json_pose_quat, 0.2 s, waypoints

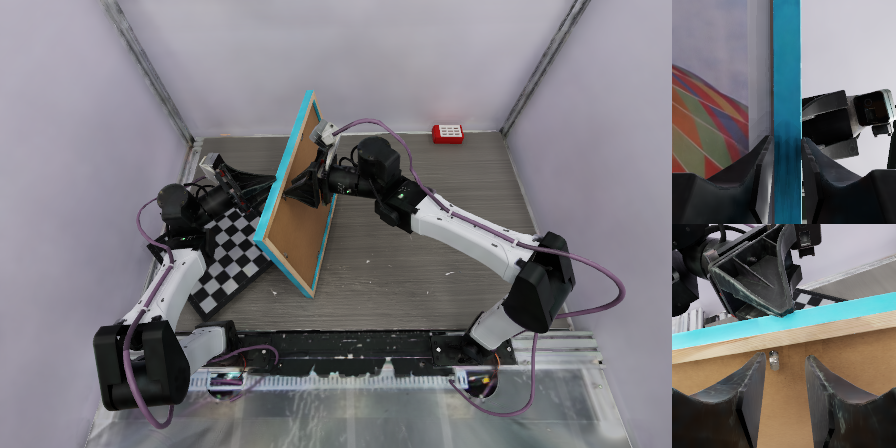R 284 119 320, 25 97 -7, 95 -25 -20, 30. L 298 166 317, 59 -80 8, 3 13 99, 20. Camera -116 16 856, 50 2 -87, 0 -100 -2
{"right": {"position": [0.284, 0.119, 0.320], "rotation": [0.470, -0.620, -0.389, -0.493], "gripper": 0.030}, "left": {"position": [0.298, 0.166, 0.317], "rotation": [0.710, 0.632, 0.243, 0.196], "gripper": 0.020}}

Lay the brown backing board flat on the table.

{"right": {"position": [0.277, 0.131, 0.307], "rotation": [0.471, -0.629, -0.400, -0.471]}, "left": {"rotation": [0.710, 0.632, 0.242, 0.195], "gripper": 0.000}}
